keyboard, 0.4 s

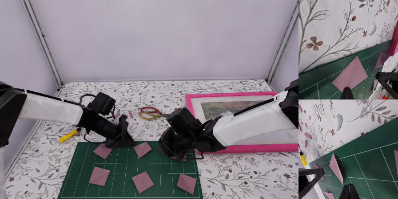R 11 595 440, -58 72 38, 60 69 -40, 0. L -89 600 469, 70 72 2, 72 -70 6, 0. Camera 635, -3 64 77, 100 5 0

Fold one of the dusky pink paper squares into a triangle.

R> a5 f15 w2 L> d1 f10 e1
